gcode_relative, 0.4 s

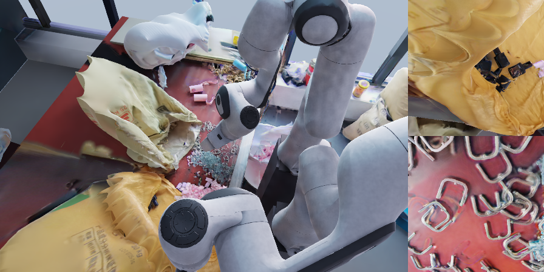R 317 -137 58, 36 -26 -89, 61 79 2, 21. L 298 361 312, 0 -1 -100, 2 -100 1, 78. Camera 248 471 1002, 11 -53 -84, -98 -20 0

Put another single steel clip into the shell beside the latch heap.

T1 G91 G1 X2.5 Y9.6 Z-1.8 A-0.8 B-0.2 C2.3 S23.0
